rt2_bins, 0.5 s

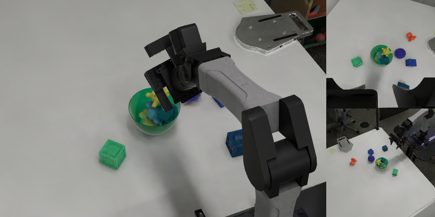R 442 13 271, 61 9 -79, 24 -97 7, 73. Camera -218 304 1105, 60 -23 -77, -36 -93 0

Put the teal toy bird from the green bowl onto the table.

0 156 126 95 121 146 151 2
